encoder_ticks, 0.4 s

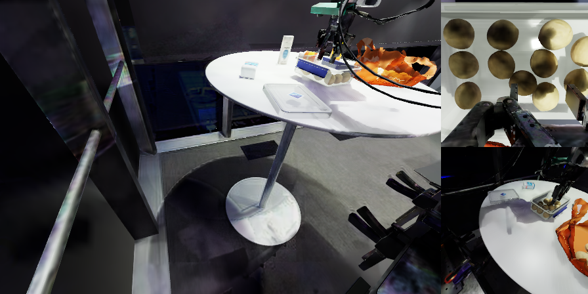R joints -12 48 -13 -67 12 112 77, 711 -260 63, 0 0 -100, 98 -19 0, 57. Camera 300 522 226, 63 -44 -64, -54 -84 4
1917,2599,1897,1286,2187,3326,2922,57

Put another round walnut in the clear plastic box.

1901,2560,1890,1367,2186,3203,2904,57
